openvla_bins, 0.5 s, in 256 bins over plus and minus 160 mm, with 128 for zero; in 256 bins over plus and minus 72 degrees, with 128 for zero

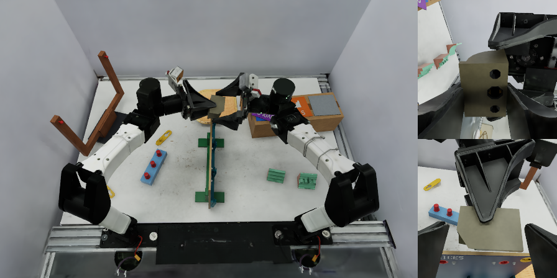R 29 -102 787, -100 -9 5, 10 -94 33, 85. L 4 -102 803, 94 -24 25, 17 -33 -93, 45. Camera 959, -2 -51 -86

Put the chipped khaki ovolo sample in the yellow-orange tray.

190 135 130 105 145 159 255 132 62 165 137 95 123 0
